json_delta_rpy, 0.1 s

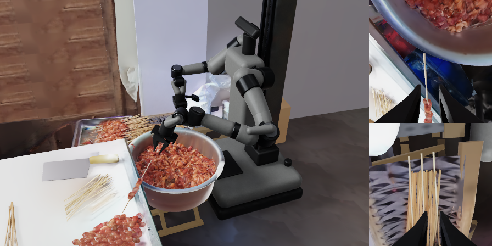R 201 -334 338, 0 0 -100, 10 100 0, 14. L 490 229 566, 36 -6 -93, -76 57 -33, 21. Camera 825 1505 1601, -28 -78 -56, -94 33 0

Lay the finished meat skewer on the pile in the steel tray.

{"right": {"position": {"x": 0.0, "y": -1.2, "z": -2.3}, "rotation": {"roll": -0.3, "pitch": 0.0, "yaw": 0.0}, "grip": 0.17}, "left": {"position": {"x": 0.8, "y": 1.2, "z": 2.5}, "rotation": {"roll": 0.6, "pitch": 0.1, "yaw": 0.4}, "grip": 0.25}}
